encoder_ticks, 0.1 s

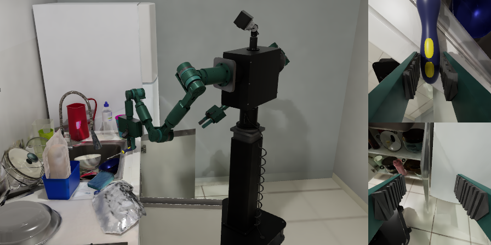R joints -42 51 143 87 -67 -38 -44, 436 -158 -6, 42 70 -57, 86 -51 1, 62. L joints 55 75 -89 -93 -17 127 -107, 426 493 48, 0 0 -100, 100 -1 0, 24. Torso joints 30. Base. Head 26 56. Camera -989 1653 849, 62 -71 -34, -75 -66 0
1573,2632,3675,3042,1291,1619,1543,62,2677,2902,1030,991,1855,3496,827,24,30,0,0,2048,2342,2686

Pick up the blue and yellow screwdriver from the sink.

1573,2632,3675,3042,1291,1619,1543,61,2685,2882,1061,981,1813,3486,974,0,30,0,0,2048,2341,2686
